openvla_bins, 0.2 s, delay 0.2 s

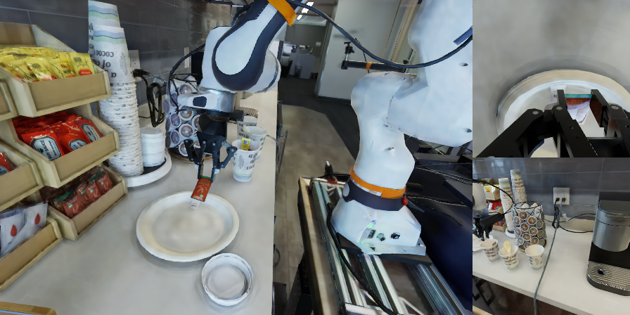R -77 47 592, -15 96 25, 97 20 -15, 32. Camera 393, 9 -88 -46

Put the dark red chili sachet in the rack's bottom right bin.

127 128 128 128 128 128 0
